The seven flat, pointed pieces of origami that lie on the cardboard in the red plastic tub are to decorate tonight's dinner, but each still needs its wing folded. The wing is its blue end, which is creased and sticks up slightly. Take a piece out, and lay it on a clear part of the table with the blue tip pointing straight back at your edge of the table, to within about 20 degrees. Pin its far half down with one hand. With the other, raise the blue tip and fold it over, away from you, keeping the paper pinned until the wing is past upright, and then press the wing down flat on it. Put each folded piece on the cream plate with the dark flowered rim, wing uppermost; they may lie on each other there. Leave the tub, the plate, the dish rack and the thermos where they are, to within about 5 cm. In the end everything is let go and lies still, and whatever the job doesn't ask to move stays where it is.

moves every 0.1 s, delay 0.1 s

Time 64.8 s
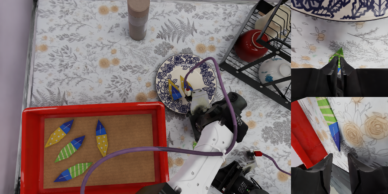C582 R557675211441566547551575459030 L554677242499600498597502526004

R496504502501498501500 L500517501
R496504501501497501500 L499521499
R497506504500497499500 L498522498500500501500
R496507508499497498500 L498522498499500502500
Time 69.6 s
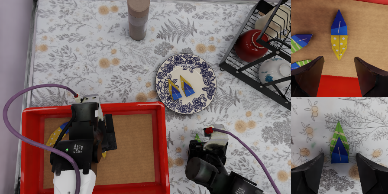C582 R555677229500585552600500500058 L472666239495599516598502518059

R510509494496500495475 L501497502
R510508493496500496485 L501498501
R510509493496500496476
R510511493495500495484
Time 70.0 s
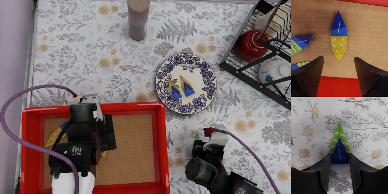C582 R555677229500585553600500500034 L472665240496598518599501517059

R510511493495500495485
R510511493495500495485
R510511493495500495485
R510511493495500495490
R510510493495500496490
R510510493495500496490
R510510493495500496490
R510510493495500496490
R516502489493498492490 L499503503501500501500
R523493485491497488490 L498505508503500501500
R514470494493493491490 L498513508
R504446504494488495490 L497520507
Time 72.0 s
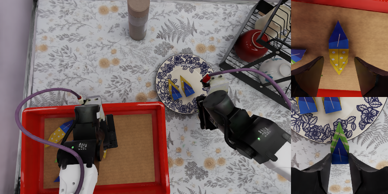C582 R556664268488590542595498531034 L472675240496598519599501517059

R488493576507481505490 L499513495497500500500
R489502561507485504490 L499514493496500500500
R495514532504490502490 L499512494497500500491
R494519517503492502490 L499509495497500501491
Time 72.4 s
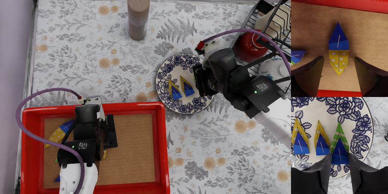C582 R556669288482589542591499542034 L472676240496598519599500517057

R495511509503495502490 L499509496497500501482
R496506507503496502490 L498508496498500501487
R496500508504497502514 L498509496497500501480
R496497508504498503510 L498511495497500501488
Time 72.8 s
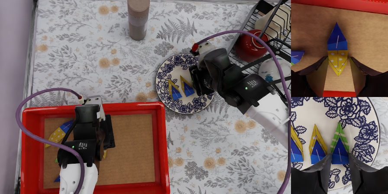C582 R555674288480589541590499545034 L473676241497598519599500517039

R497496507503498502509 L498511495497500501491
R498495507503499502500 L498511494497500501495
R499495505 L498511494497500501495
R499495506502499502500 L498511494497500501495
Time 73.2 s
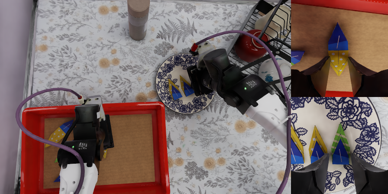C582 R555675288480589542589499545044 L473676241497598519599500517034

R499495505 L498511494497500501505
R499495505 L498511494497500501500
R498495504 L498511494497500501500
R499495503 L498511494497500501500
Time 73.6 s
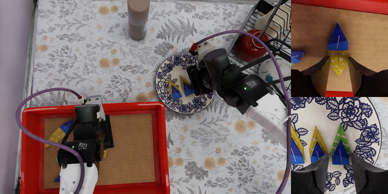C582 R554674289478588542589500546044 L473676241497598519599500517034

R500496502 L498511494497500501500
R500496501 L498511494497500501500
R500497501 L498511494497500501500
R500497500 L498511494497500501500
R500497500 L498511494497500501500
R500497500 L498511494496500501500
R500497500 L498511494497500501500
R500497500 L498511494497500501500
R500497500 L498510494497500501500
R500497500 L498511494496500501500
R500497500 L498511494497500501500
R500497500 L498511494497500501500
R500497500 L498511494497500501500
R500497500 L498511494497500501500
R500497500 L498510494497500501500
R500497500 L498511494497500501500
R500497500 L498511494497500501500
R504490494497500498500 L499502484492501501500
R508483488495500496500 L500494474487502500500
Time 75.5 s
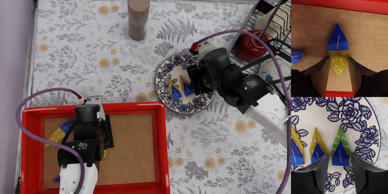C582 R555674289478588542589500546044 L473676241497598519599500517034

R503463496498500498500 L503472475488507500500
R497446505503500502500 L506449478490513500500
R495448505506500504500 L518430495498529500500
R498461500506500504500 L531422505504543500500
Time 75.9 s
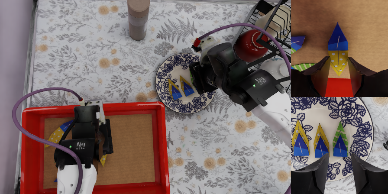C582 R554662290477587544589500546044 L473665237497599513600501509034

R512482472501501501500 L551439500503560499500
R521496450498502500500 L563458493500570499500
R530504423492506502500 L568480485497577500500
R529500413491510506500 L568490484497581501500
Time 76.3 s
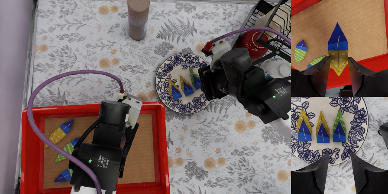C582 R562659276480589540589500545044 L492649238508598517585502448034

R521495414487518515500 L567496486497582501500
R516494417483526521500 L567498488498583501500
R517498428480535529493 L567497489498583501500
R521503434477542533493 L567496489499584500500
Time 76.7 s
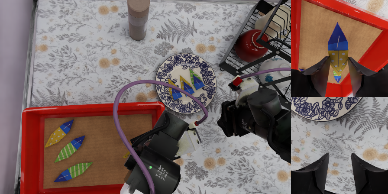C582 R571655249474591533595518526042 L514649233515599504520501402034

R522510445479545535491 L568497491500584499500
R519512456483546536500 L568499491501585499500
R506519462488542533495 L569509493502584499500
R497523466491538529500 L571518493502583498500
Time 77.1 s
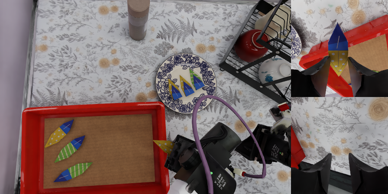C582 R582659230461586533586547479033 L536649230513599494442503418034

R489524466494532525500 L565535492501574499500
R486523463496528521500 L560547492500567499500
R484519462498520518500 L544554492499550499500
R484515464500516516500 L534554494499537499500
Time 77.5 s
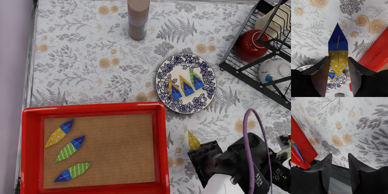C582 R580666215452578540566562458032 L553663227504599486404500471034

R487510475500512512500 L518545495498523499500
R491509483499509508500 L506540494498513501500
R496507496499508504500 L500530494497508501500
R500508502499507501500 L499522494498505502500
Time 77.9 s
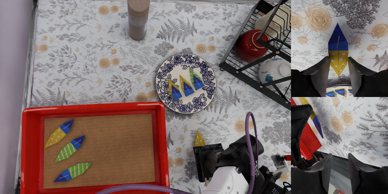C582 R576666207445571543556570456032 L556675226502599485401500488034

R502510503499505499500 L500514495498503501514
R502509503499504499500 L499511495498502502513
R501510502499503499500 L495509492497502503515
R501510501 L491507490496502505500
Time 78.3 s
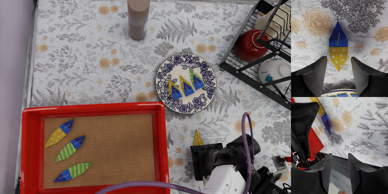C582 R576666207446571545554570454032 L557677226503599486401502489047

R501509501 L489499489495501506500
R500505501 L488489489495500507500
R500503501 L493476495496491505500
L501463503499483501500
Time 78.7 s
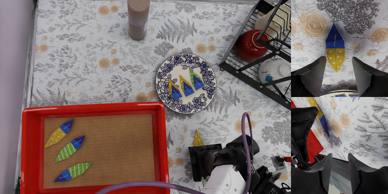C582 R576668208447571546554570453032 L555675225500599484401498488050

L502466512501466500460
L497476515501452502460
R499498500501499500500 L492487519500436504469
R497496502502499501500 L490492524500424505500
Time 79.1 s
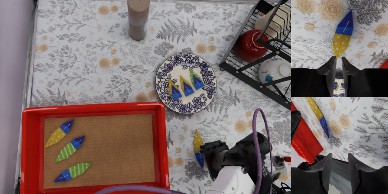C582 R576668208447571546554570453032 L558666231508599490414502448008

R492492505503499504500 L491498524500417506500
R486489508505498506500 L492502522500413507500
R477488510506497506500 L495503516500412507500
R470489511506495507500 L498501512500411506500
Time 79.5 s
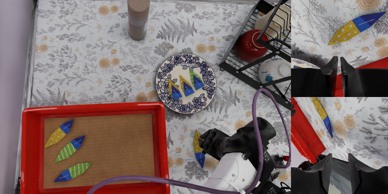C582 R573667209444568547552573456032 L557667238508600496466500406006

R465492511505494506500 L498500508500411506500
R462491514505494507500 L497500505499411506500
R461488514505494507500 L497501505497410506500
R461482516507494509500 L497502505497410505500
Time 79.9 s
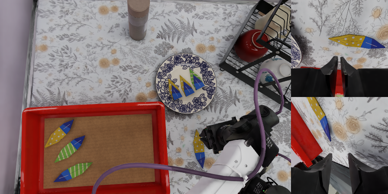C582 R567673210444571542557570457032 L558667241505600503544500410006

R466482515507495510500 L497502507496411504500
R474486512506496509500 L498502508496412503500
R482493507504497506500 L498505509497419501500
R488499503503497504500 L498509510497426501500
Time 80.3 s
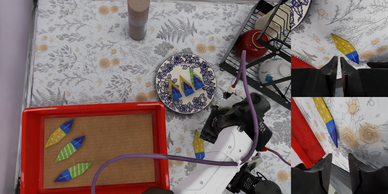C582 R561674213441568544555573460032 L557667244502600501595499470006

R491500501502497503500 L494518505497442502500
R495500500501497502500 L491523501497455502500
R497499499501498502500 L493520500499471502500
R497498499 L497512501501482501500
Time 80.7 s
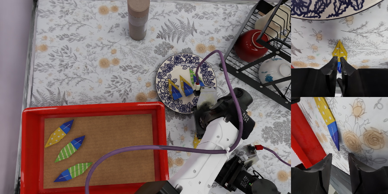C582 R560674213440566544554575461032 L553676243497600496599504516006

R498498498 L501501505503489499500
R498499498 L501498505503493499500
R498499498 L499496503502495499500
R498499498 L499495503502497500500
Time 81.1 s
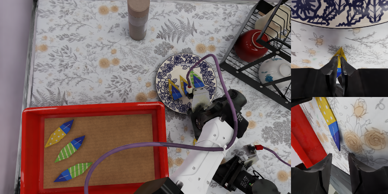C582 R559674213439566544553575462032 L554678243498600497597503523006

R499499498 L498494502501497500500
L498494502
L498494502
L498494502
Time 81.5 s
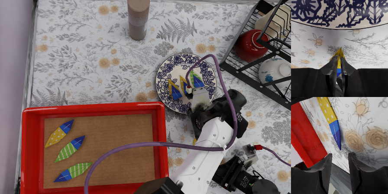C582 R559674213438565543553576462032 L554678243498600497597503525006

L497495502
L497497500
L498499499
L498501499
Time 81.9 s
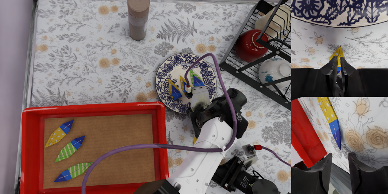C582 R559674213438565543554576463032 L554676244499600498597501526006

L498501499
L499501499
hold
hold
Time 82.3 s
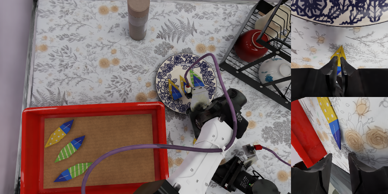C582 R559674213438565543554576463032 L553676244498600498597502526006

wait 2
R498500501500499500500 L503505503501501499500
R496500502501498501500 L504508505
R496502504 L504513505
R496504508 L504517504
R495503508 L504521504
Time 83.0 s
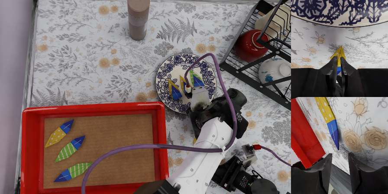C582 R559675213437566542555575463031 L554676245499600499597501526006

R496504507500499500500 L502525502
R496506508 L501527501
R495507510498499497500 L500529500
R497509512497499495500 L500527499
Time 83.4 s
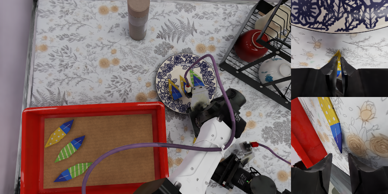C582 R557675215435564541553577464031 L554679245500600500597500526006

R500510511496500493500 L499525499
R502502510496500493500 L498525498498501502500
R503493510497501494500 L498525498498501502500
R500481517499502497500 L498525498498501502500
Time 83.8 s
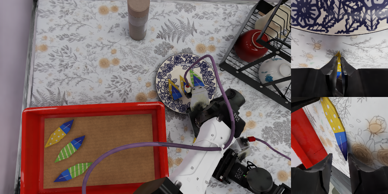C582 R556675218438567540556574462031 L554679245500600500597500526006

R496469524502503501500 L499525498498501502500
R491464535504505504495 L498525498498501502500
R489466543506506506495 L498525498498501502500
R492483541505507505490 L498525498498501502500
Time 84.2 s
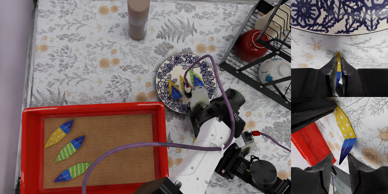C582 R555667227439566545553575461027 L554679245500600500597500526006

R496501536503507503494 L499525498498501502500
R498516524501505501494 L498525498498501502500
R497516518501505501500 L499525498498501502500
R495509513503503503500 L498525498498501502500
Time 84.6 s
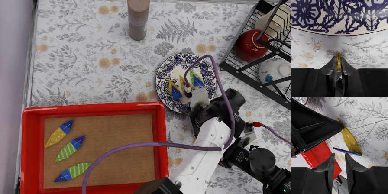C582 R556673233443567547552574457019 L554679245500600500597500526006

R496506510503502503500 L498525498498501502500
R499507509503503503500 L497524496497501503500
R502511505502503502500 L495524494496501504500
R505517500499502499500 L492516491495500505500
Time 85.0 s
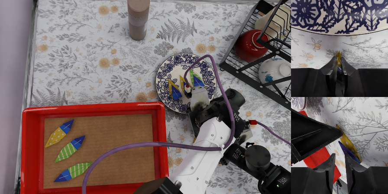C582 R555675234442566548551575459019 L554679245500600500597500526006

R508521497496503497500 L489507488493500507500
R511518494494502494500 L485486488494496507505
R515516492492502492500 L480464487494491507505
R517506491492500487500 L467438491497481505533
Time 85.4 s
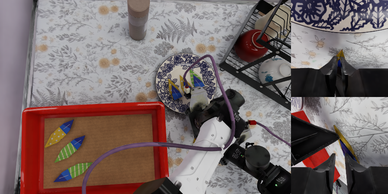C582 R555675234441565547551576459018 L550676242494600494595507529014

R519496489493498483500 L458415498503472501530
R522494489494493474519 L436411499506461499540
R522493494496489469519 L420420496507453500520
R518492501500484462540 L407452486503449502514
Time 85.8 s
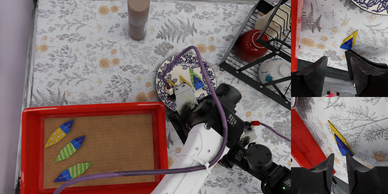C582 R559672232450576541564565458036 L536650244500600502582499557058

R517494502502481457530 L402479481499448505500
R515498500505478452528 L404498479496449505500
R516502499507477449510 L407504481497449505500
R513504496511478452506 L409505485499449504500
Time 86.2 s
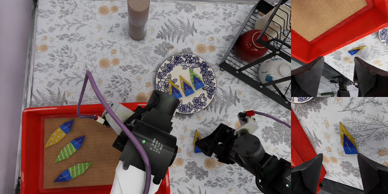C582 R556667235471588539589539478072 L503643238496600501540501591058

R509501497515478457500 L410505487500450503500
R505506496515482466500 L409509492502449503500
R502509498514485473500 L408514495503449503500
R505517502510491481500 L409528494502451504500
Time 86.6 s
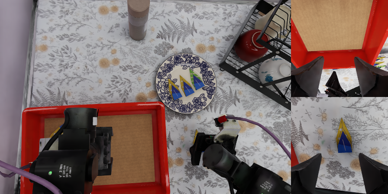C582 R554669231491589545600509503073 L473643233493600500484499599058

R507521504507495486500 L410539496502453504500
R507519506506499492500 L427549494499461502500
R506519506505500494500 L441554493498469501500
R506519503504501496500 L465548496497481500500
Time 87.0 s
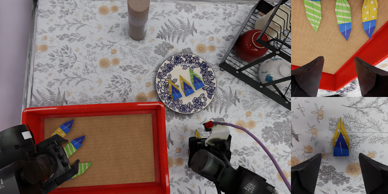C582 R555673231496588547600500508073 L448655228493600495440500580058

R505518503503501496500 L481540498498489500500
R505517502503501497500 L490524503500495500500
R505516501503501497500 L494516504
R508516500502501496487 L495511504
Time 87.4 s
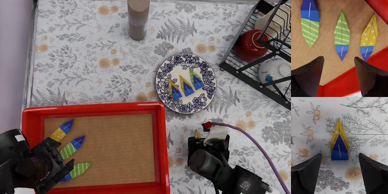C582 R556677231496588548600500508073 L445663227493600493434501575058

R510515499501501495487 L497510502
R510511499501501495476 L499510501
R509509498501501495485 L499510500
R508508498500501495476 L500508500
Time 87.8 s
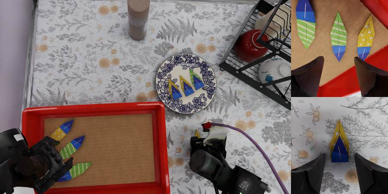C582 R555677232496587549600500508047 L444664227493600493434501575058

R508507498500501496485 L500505500
R508509497500501495476
R509510497500501495484
R509510497500501495485
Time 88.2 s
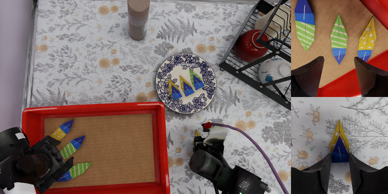C582 R555677232496587549600500508034 L444665228494600492433502575058

R509510497500501495485
R509510497500501495485
R509510497500501495490
R509510497500501495490
R508510497499501496490
R508510497499501496490
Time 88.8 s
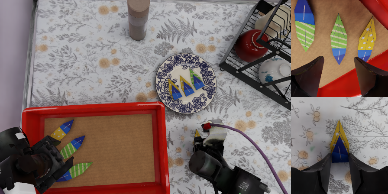C582 R555677232496586550600499508034 L444665228494600492433502575058

R509510497499501496490
R515502493496500492490 L498502501500501501500
R522493488494499489490 L495505503502501502500
R512469497495495492490 L495512502
R500445506497491495490 L495518500
R482438528499486500490 L497521500500501501500
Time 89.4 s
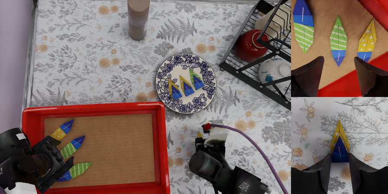C582 R558675230502588547599491512034 L444668227494600493433501574058

R467437548501483506490 L497520501
R467459564499481504490 L497517503
R468484570496478500490 L497514503
R466501574496478498490 L497512502
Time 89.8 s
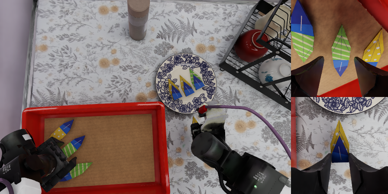C582 R547659249490587549597497525034 L444674226494599492432502574058

R463502576497478500490 L497511502500502501500
R462500571501481504490 L498511500
R464499565504484506490 L499511498499502500500
R478510540502489504490 L501512496497502499500
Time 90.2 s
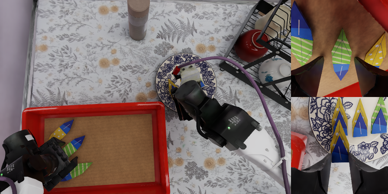C582 R537664273482587546592498540034 L444676226494600492432502574058

R488518522500492502490 L502513494497502499500
R496519507499495501490 L502511495497502499491
R496513504499497503490 L501508496497502500491
R496506504500498504490 L501507496498502500483
